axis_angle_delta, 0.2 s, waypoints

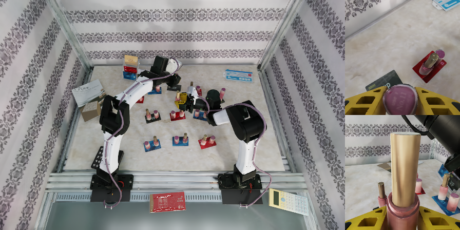R 369 -11 157, 24 97 -1, 97 -24 0, 24. L 519 -6 159, 56 -53 -64, -68 -73 0, 24. Camera -174 0 957, 50 1 -87, 0 -100 -2

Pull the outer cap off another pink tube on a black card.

right position: -0.3 0.0 0.3; rotation: 0.43 -0.29 0.86 1.1; gripper: 0.0
left position: 5.3 -1.0 -4.6; rotation: -0.16 -0.27 0.95 9.1; gripper: 0.0
